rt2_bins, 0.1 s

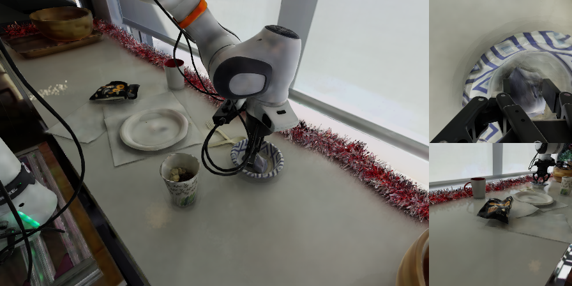R 523 -290 28, -2 2 -100, 90 43 -1, 43. Camera 132 -534 494, 52 53 -68, 73 -68 3

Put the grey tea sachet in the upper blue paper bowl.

0 128 128 128 128 128 128 248
